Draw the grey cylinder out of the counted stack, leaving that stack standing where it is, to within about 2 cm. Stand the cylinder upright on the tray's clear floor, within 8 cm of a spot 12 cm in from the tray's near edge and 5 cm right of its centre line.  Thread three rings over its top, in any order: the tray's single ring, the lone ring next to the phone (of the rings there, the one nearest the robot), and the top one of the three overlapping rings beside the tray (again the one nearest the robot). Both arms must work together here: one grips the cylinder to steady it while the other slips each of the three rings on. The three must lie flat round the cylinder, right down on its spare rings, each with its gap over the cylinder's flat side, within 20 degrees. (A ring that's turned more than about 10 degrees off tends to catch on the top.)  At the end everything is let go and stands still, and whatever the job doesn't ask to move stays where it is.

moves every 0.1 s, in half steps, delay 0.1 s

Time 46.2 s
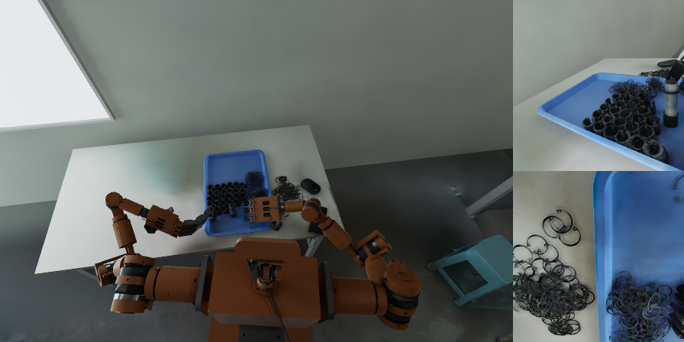C555 R517826401554580526553491416108e611786339 L403802400504535593593465509121e366788328

R502506501
R502504501
R502504501
R500504500
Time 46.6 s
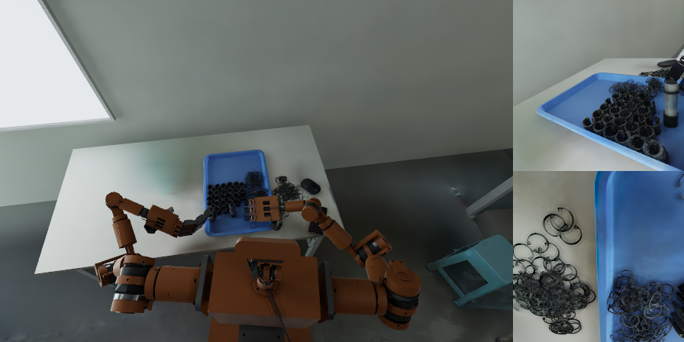C555 R518827402554580526553491416108e611786339 L403802400504535593593465509121e366788328

R502506501
R502506501
R500504500
R501504498
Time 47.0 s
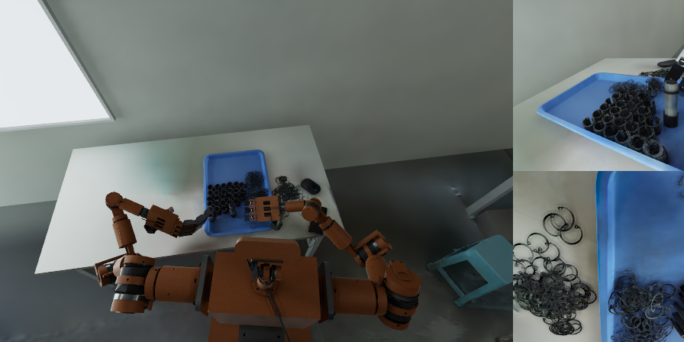C555 R518827402554580526553491416108e611786339 L403802400504535593593465509121e366788328

R502504501
R502506501
R502506501
hold
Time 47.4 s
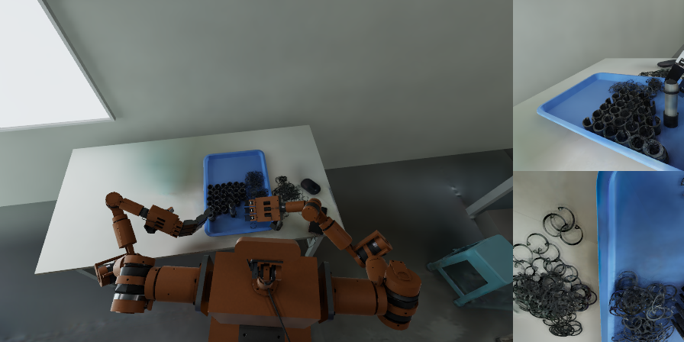C555 R519828402554580526553491416108e611786338 L403802400504535593593465509121e366788328

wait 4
R500502500
R498504499
R500504500
hold
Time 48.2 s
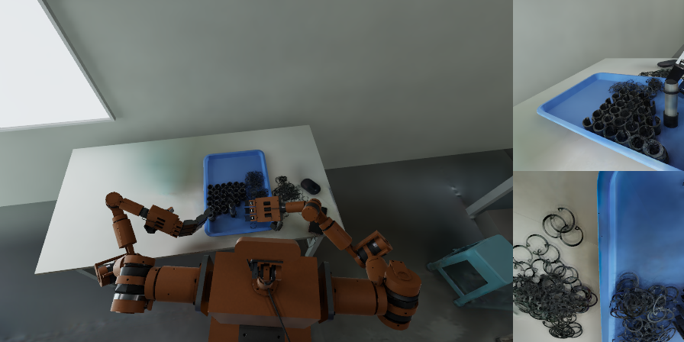C555 R519829402554580526553491416108e612786338 L403802400504535593593465509121e366788328

R500504500
R500504500
R500504500
R498504499
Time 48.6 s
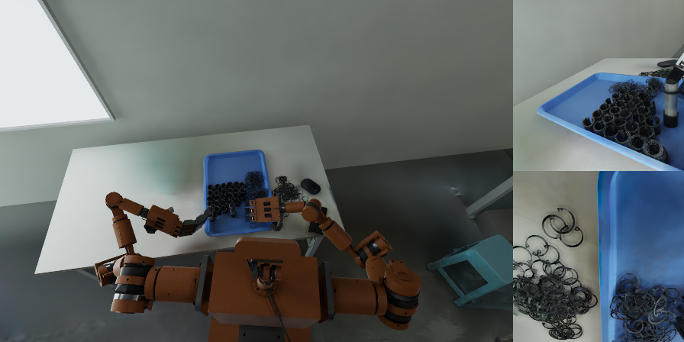C555 R519830402554580526553491416108e612787338 L403802400504535593593465509121e366788328

R498504499
R500504500
R500506500
R500504500
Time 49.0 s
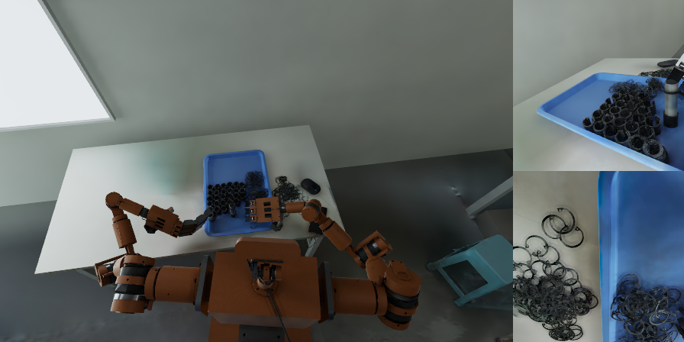C555 R519831402554580526553491416108e612787338 L403802400504535593593465509121e366788328

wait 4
R501500496
R504500495
R504500495
R501500496
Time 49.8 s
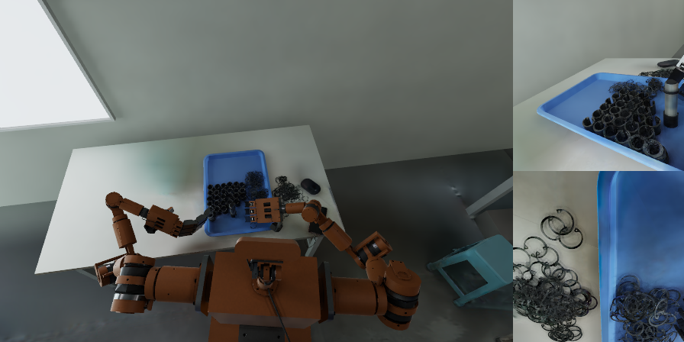C555 R519831402554580526553492416108e612787337 L403802400504535593593465509121e366788328

R502500494
R504500495
hold
R501500496
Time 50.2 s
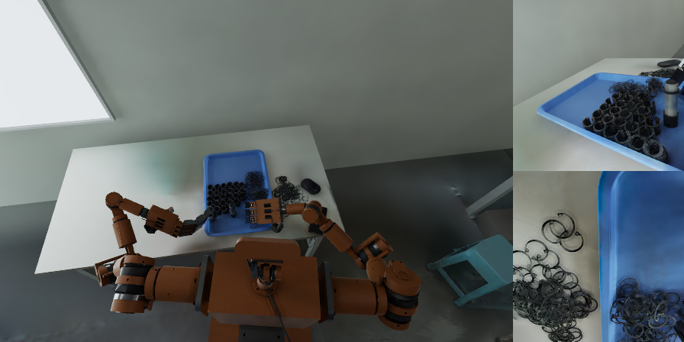C555 R519831401554580526553492416108e612788336 L403802400504535593593465509121e366788328

R501500496
R501500496
R503500497
R504500495
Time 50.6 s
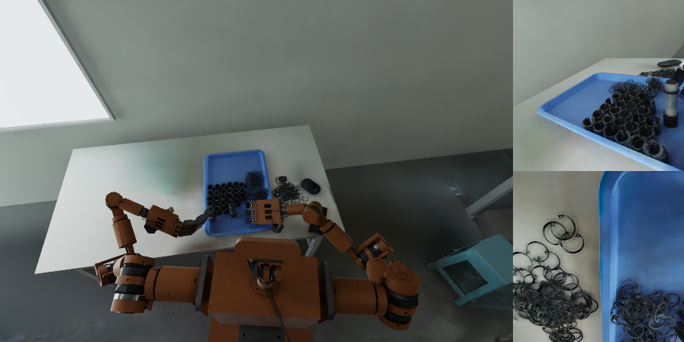C555 R519831400554580526553492416108e613788336 L403802400504535593593465509121e366788328

R504500495
R502500494
R501502496
hold
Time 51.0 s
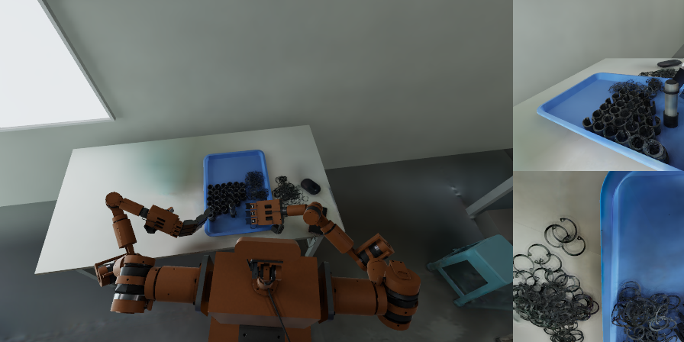C555 R520831399554580526553492416108e613788335 L403802400504535593593465509121e366788328

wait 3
R501500498
R502500494
R502500494
hold
hold
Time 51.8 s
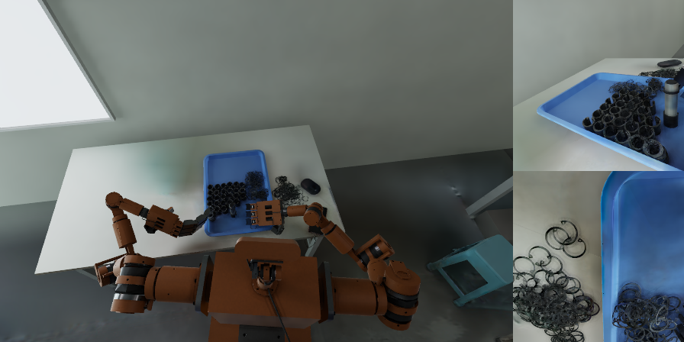C555 R520831398554580526553492416108e614789335 L403802400504535593593465509121e366788328

hold
hold
R501500498
R499500496
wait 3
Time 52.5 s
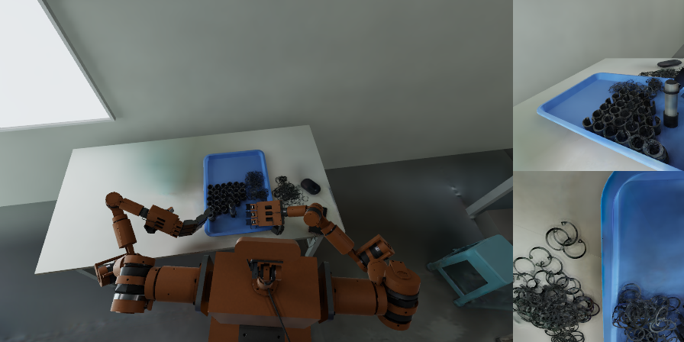C555 R520831398554580526553492416108e614789334 L403802400504535593593465509121e366788328

hold
hold
R501500498
R501500496
hold
hold
hold
hold
R501500498
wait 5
R500498500496498499500
R499498502492498498500
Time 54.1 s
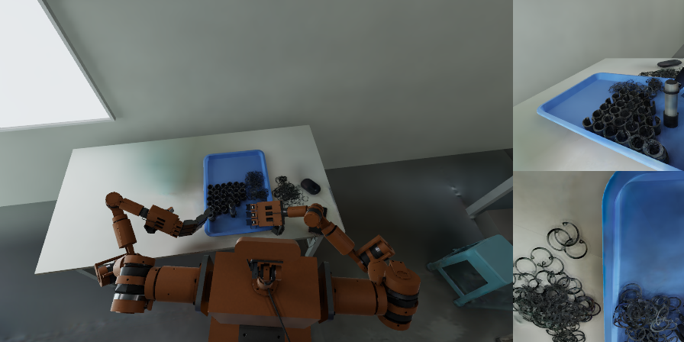C555 R521831398554580527553492416108e614789334 L403802400504535593593465509121e366788328

R499498502490500499500
R499498502492500500500
R499498504492500500500
R499498504490500497500
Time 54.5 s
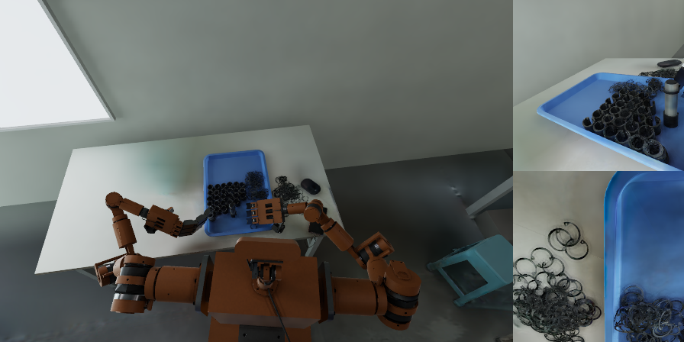C555 R521831398555581522553486417108e613787337 L403802400504535593593465509121e366788328

R499496504490500497500
R499498502494500500500
R498498501492500500500
R499498504490500499500
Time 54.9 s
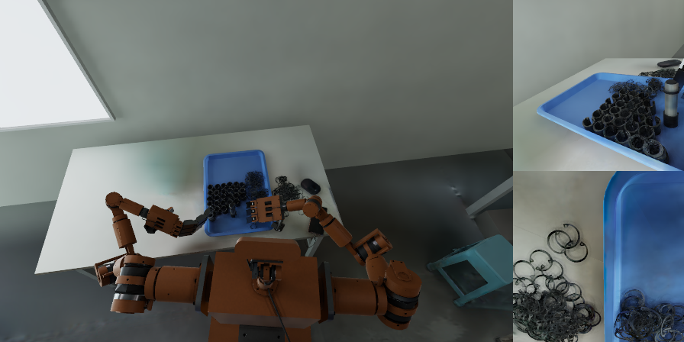C555 R521830399555582517553481418108e611785340 L403802400504535593593465509121e366788328

R499498504490500499500
R499498504494500498500
hold
hold
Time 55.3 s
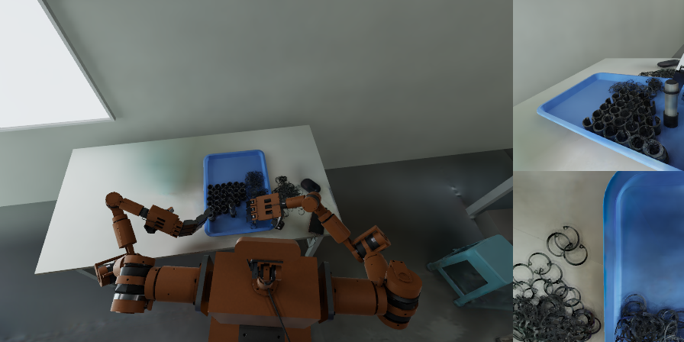C555 R521830399556582512553475419108e609783343 L403802400504535593593465509121e366788328

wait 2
R499498504494500500500
R499498504490500499500
R499498504488500499500
R499498504488500499500
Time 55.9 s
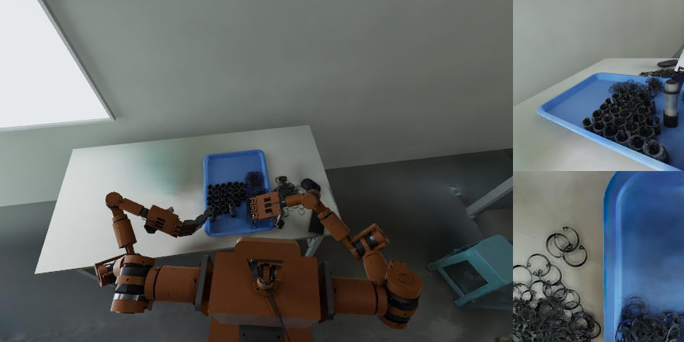C555 R521830400557582508553471420108e607781345 L403802400504535593593465509121e366788328

R499498504488500499500
R499498504490500499500e468490510
R499498504490498499500e464490509
R497498503488498499500
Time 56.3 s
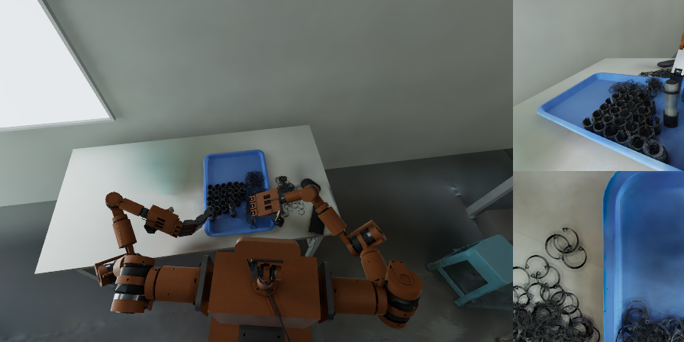C555 R520830401557582501553464423108e603778348 L403802400504535593593465509121e366788328

R499498504488500499500
R499498502492500498500
hold
hold
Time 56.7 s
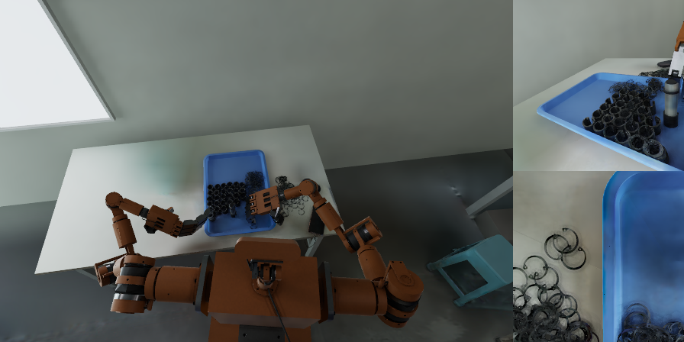C555 R520829402558581496553459426108e599775350 L403802400504535593593465509121e366788328

hold
hold
R501500498
R501500496
R499500496
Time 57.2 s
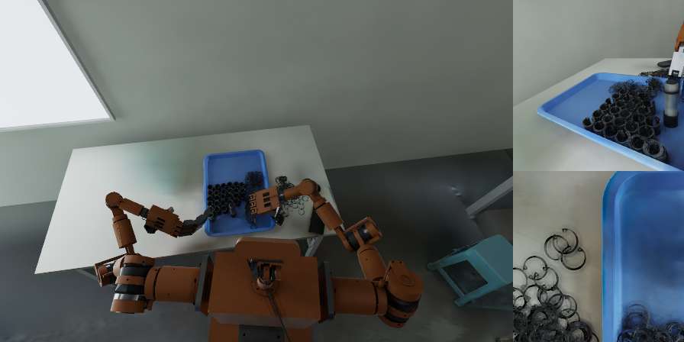C555 R520829401558581496553459426108e599775350 L403802400504535593593465509121e366788328

R501502496
R501500496e491512487
R500500494e489512487
R502502494
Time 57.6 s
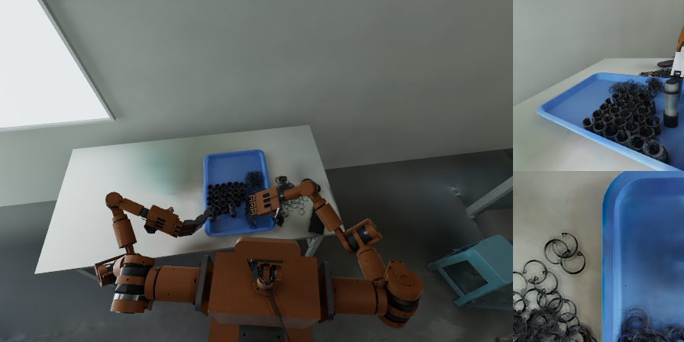C555 R520829400558581496553458426108e598776349 L403802400504535593593465509121e366788328

hold
R501500496
hold
R501500496
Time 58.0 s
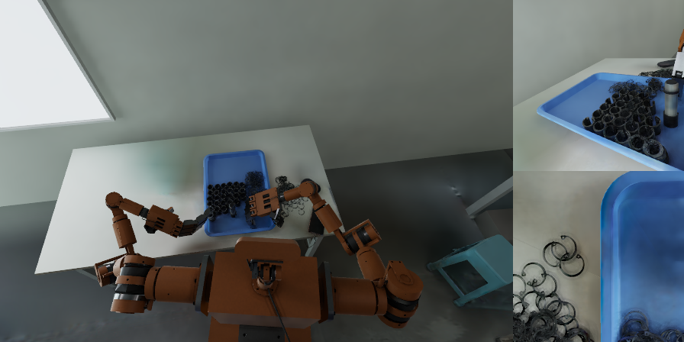C555 R520829399558581496553458426108e598777348 L403802400504535593593465509121e366788328

R501500498e491510487
R501500496e487512486
R502502494
R501502496
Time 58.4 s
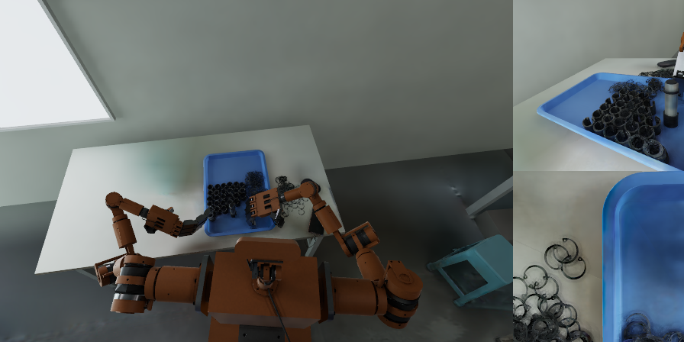C555 R520829398558581496553458426108e597779347 L403802400504535593593465509121e366788328

R501500496
R501500496
R499500496
R499500496
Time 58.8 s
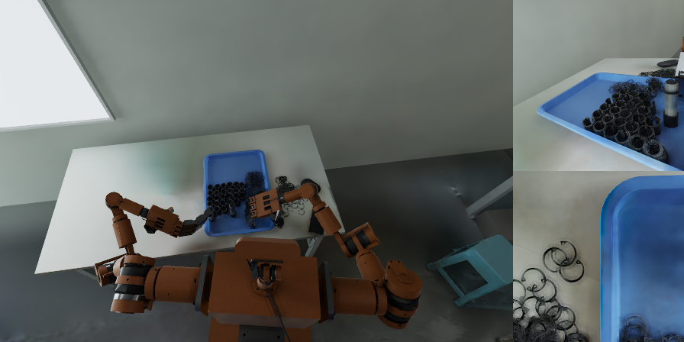C555 R520829397558581496553458426108e597779346 L403802400504535593593465509121e366788328

hold
R501500496e493508490
R501500496e491510487
R504502495
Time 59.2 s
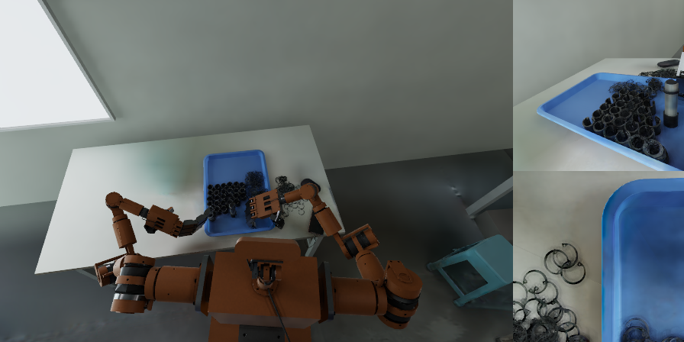C555 R521829397558581496553458426108e596780345 L403802400504535593593465509121e366788328

hold
hold
hold
hold
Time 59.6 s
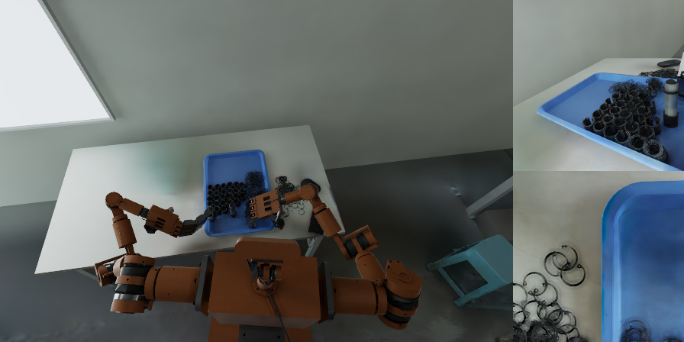C555 R521829396558581496553458426108e596781344 L403802400504535593593465509121e366788328

hold
R499496510
R496492522
R495464532502502501500
R493434540
R483456522506514508492
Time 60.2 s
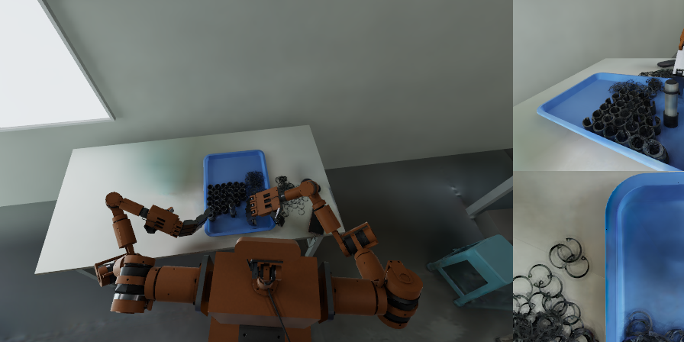C555 R521825400559581495552458426108e595779346 L403802400504535593593465509121e366788328

R472488502509526513492
R481504495506520508500e500542456
R487510496507518506492e496538455
R479512492509524511493
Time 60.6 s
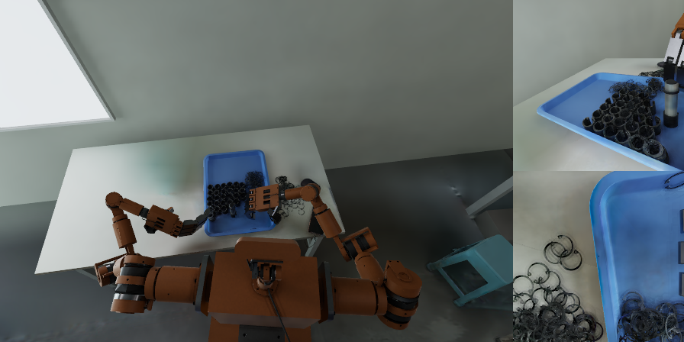C555 R516822402552585491543464417096e595783342 L403802400504535593593465509121e366788328

R481510493507522510500
R482512489506520508492
R479512492507524510493
R481512493508520509500
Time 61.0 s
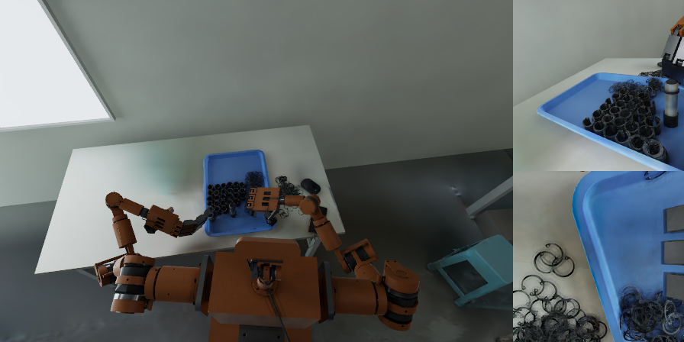C555 R512823400544589488531472409085e595790331 L403802400504535593593465509121e366788328

R482512491508520509491
R477512491509526511494
R482512491505522510500
R482510491505520510491
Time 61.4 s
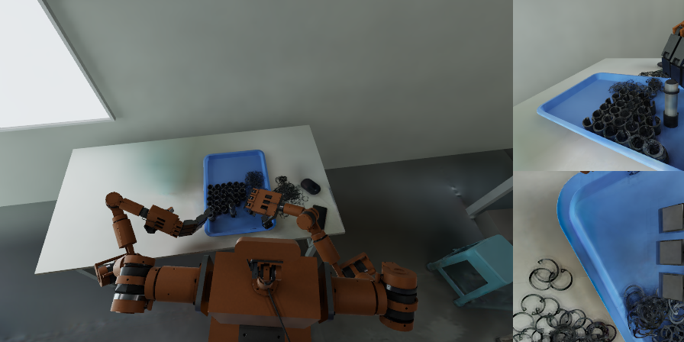C555 R508826398536592486517479404077e592797318 L403802400504535593593465509121e366788328

R479510492507522510493
R479510492508520509500
R482510491506520508491
R484508491506520508493
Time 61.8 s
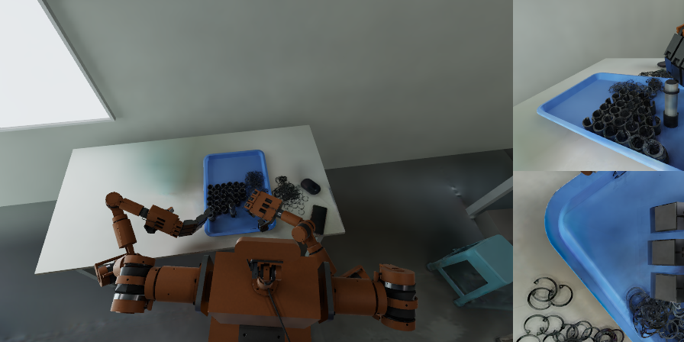C555 R504828397528595486504484401064e588800305 L403802400504535593593465509121e366788328

R484508491506518508500e485504452
R485506494505514505500e490502464
R493510496503508503496
R495512495503506503495
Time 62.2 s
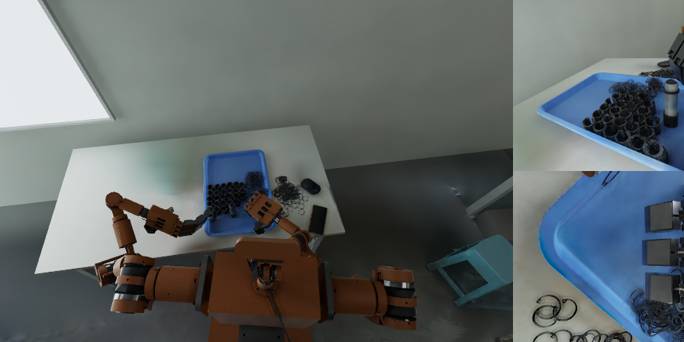C555 R501829396521597487493488401058e584801296 L403802400504535593593465509121e366788328

R497510495
R497510495500504500500
R497508497502504501500
R497508495e508502494
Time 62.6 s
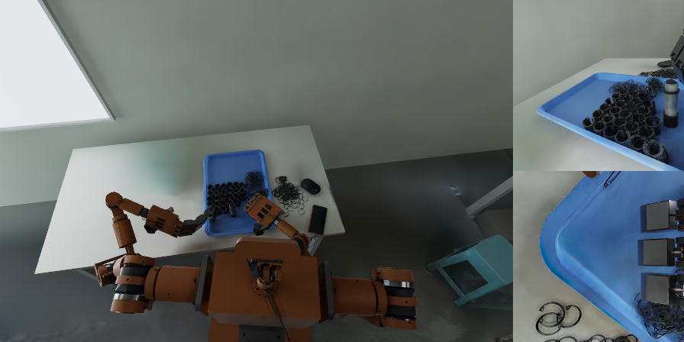C555 R500831395520597487490489401056e583801293 L403802400504535593593465509121e366788328

R499506498501502502500e509502496
R499506498
R499506498
R499504498500502500500
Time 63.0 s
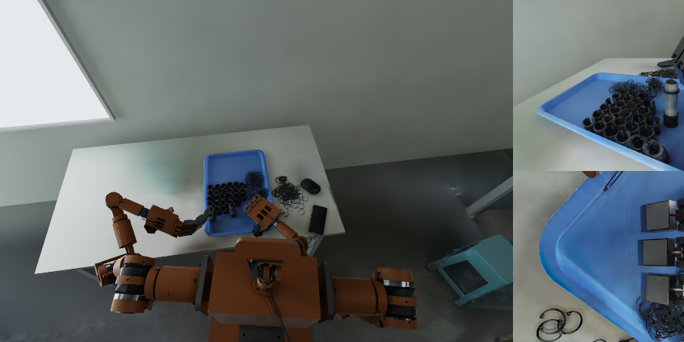C555 R500832394518598488489490401056e584801291 L403802400504535593593465509121e366788328

R500504500
R501506498500502500500
R499504498
R499504498502502501500
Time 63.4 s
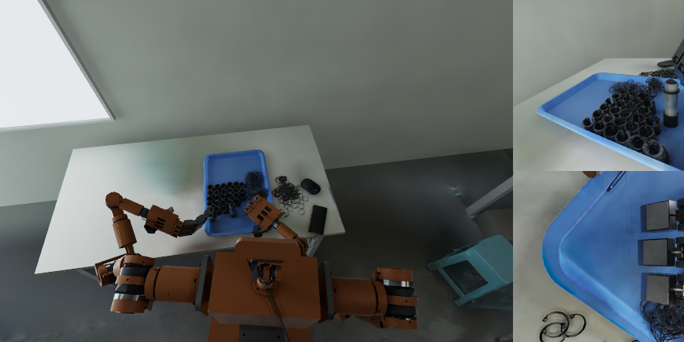C555 R500834393518598487488489401056e583801290 L403802400504535593593465509121e366788328

R500504500
R500504500501502502500
R499504498
R497502497
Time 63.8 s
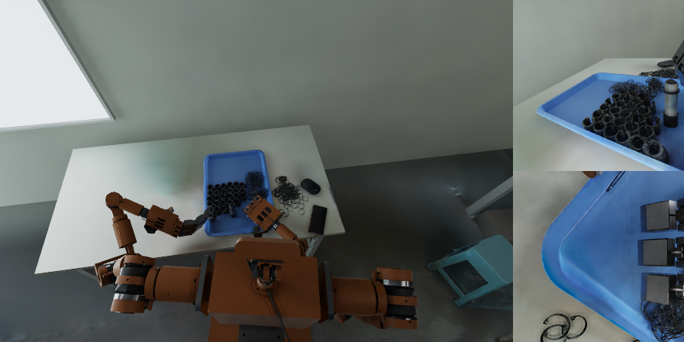C555 R499834393517598488487490401056e583801289 L403802400504535593593465509121e366788328

R499504498500502500500
R500504500
hold
hold
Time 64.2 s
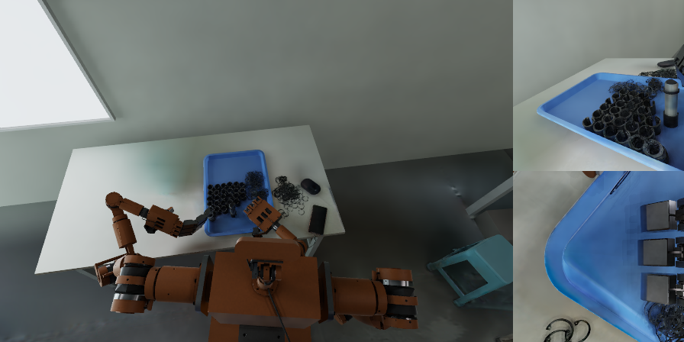C555 R499835393517598488486490402056e583801288 L403802400504535593593465509121e366788328

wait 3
R501502498
R499504498
R501506498
R501506498
R499504498
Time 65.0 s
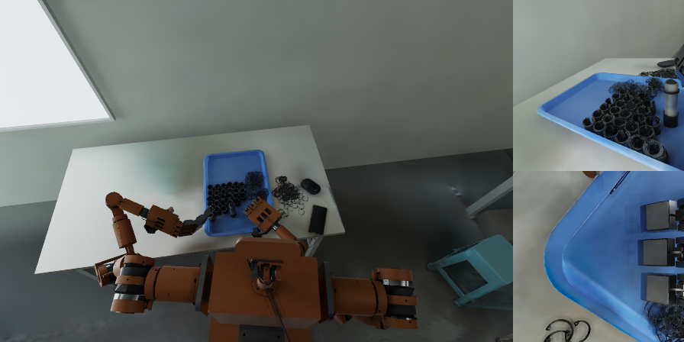C555 R499836393516598488486490402056e583801288 L403802400504535593593465509121e366788328

R501504498
R501504498
R501506498
R501504498
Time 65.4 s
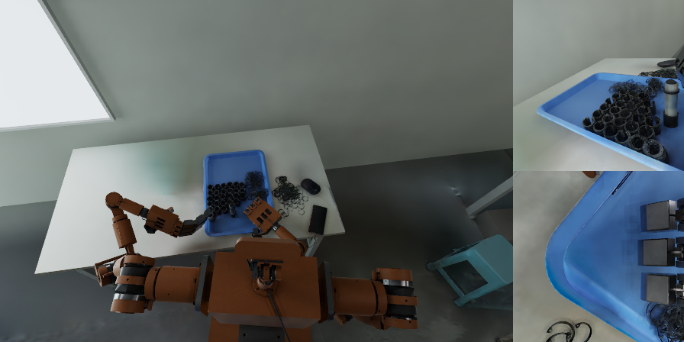C555 R499837392516598488486490402056e583801287 L403802400504535593593465509121e366788328

R501504496
R501504498
R501506498
R501504498
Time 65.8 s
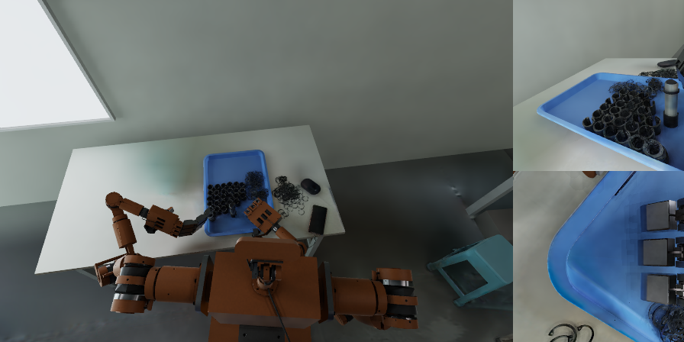C555 R499838392516598488486490402056e584801287 L403802400504535593593465509121e366788328

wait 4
R500502500
R500504500
R500506500
R500506500
